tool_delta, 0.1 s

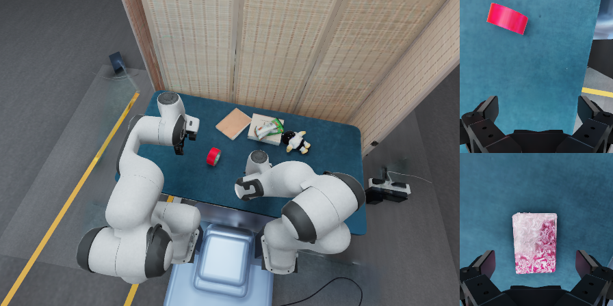R 139 1168 423, 0 100 1, 11 1 -99, 85. L -194 930 523, -1 100 1, -9 1 -100, 85. Camera 1244, 2 89 46, 100 -2 0

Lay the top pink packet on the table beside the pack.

R499499507500500499500
